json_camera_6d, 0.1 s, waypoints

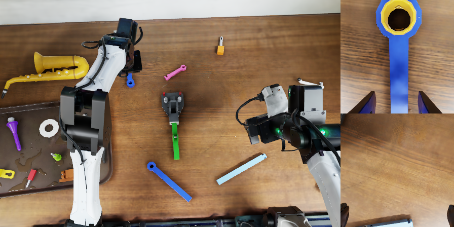R 249 21 759, -16 -11 98, 95 -29 12, 92. L -149 -159 982, -8 5 100, 98 -16 9, 39. Camera 890, 0 -36 -93
{"right": {"position": [0.249, 0.021, 0.759], "rotation": [-0.268, -0.952, -0.148, 0.950, -0.287, 0.122], "gripper": 0.092}, "left": {"position": [-0.149, -0.159, 0.982], "rotation": [-0.162, -0.986, 0.039, 0.984, -0.158, 0.087], "gripper": 0.039}}

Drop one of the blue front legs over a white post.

{"right": {"position": [0.249, 0.020, 0.759], "rotation": [-0.270, -0.950, -0.154, 0.950, -0.289, 0.118], "gripper": 0.092}, "left": {"position": [-0.150, -0.163, 0.990], "rotation": [-0.162, -0.987, 0.017, 0.983, -0.160, 0.086], "gripper": 0.040}}
